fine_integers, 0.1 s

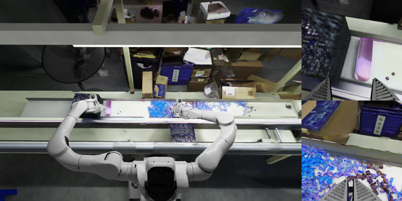R 673 -180 33, 64 13 -76, 19 -98 0, 7. L 552 471 186, 46 10 -88, 20 -98 -1, 71. Camera -174 41 1381, 56 0 -83, 0 -100 0
67342,-18002,3332,-28656,-2799,-10672,734,55187,47086,18595,-29805,-2983,-7469,7072

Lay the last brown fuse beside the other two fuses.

67374,-17560,4220,-28659,-2735,-10729,397,55194,47091,18579,-29804,-2983,-7472,7178
